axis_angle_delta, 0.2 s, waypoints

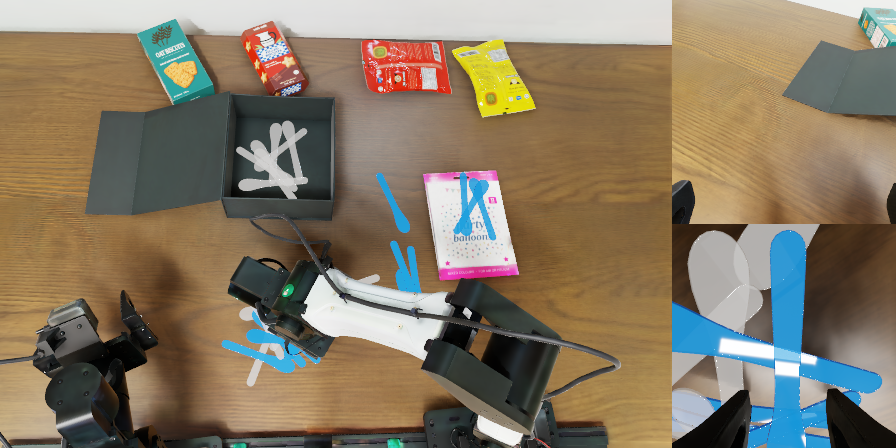R 176 18 20, 0 0 -100, -59 -81 0, 37. L 211 304 135, 89 25 -39, 30 -95 8, 90. Camera 31 45 924, 33 -10 -94, -11 -99 7

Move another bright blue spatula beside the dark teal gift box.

right position: 0.4 -0.3 -0.7; rotation: -0.89 0.44 0.07 0.7; gripper: 0.0
left position: 0.0 0.0 0.0
